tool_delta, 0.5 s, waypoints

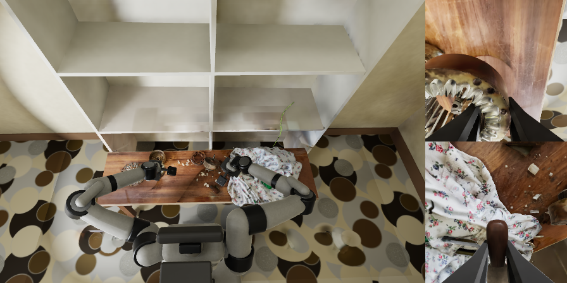R 117 1200 521, 6 99 10, -81 -2 59, 17. L -281 1188 497, -11 99 8, -4 8 -100, 26. Camera 1342, 1 86 51, 100 -1 0

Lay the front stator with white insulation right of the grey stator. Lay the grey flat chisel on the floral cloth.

R473489498498497493483 L503495510500499498474
